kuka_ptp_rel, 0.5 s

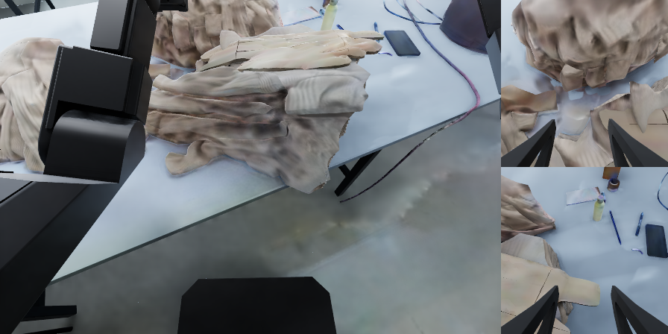R joints -67 28 30 -62 -43 -1 71, 807 -295 328, 71 11 -69, 16 -99 1, 54. L joints 57 -6 -13 60 12 7 -72, 816 199 253, 69 -1 -72, -1 -100 0, 55. Torso joints 60. Base. Camera 220 27 507, 51 -1 -86, -2 -100 0

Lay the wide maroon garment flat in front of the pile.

R: PTP_REL {A1 6.60, A2 0.07, A3 -0.80, A4 -15.83, A5 -0.02, A6 -6.02, A7 1.05}
R: GRIP(56.2)
L: PTP_REL {A1 -6.07, A2 -6.31, A3 3.10, A4 10.14, A5 3.14, A6 -2.84, A7 -2.03}
L: GRIP(56.0)
SET_base({forward 0.0, left 0.0, turn_left -0.10})
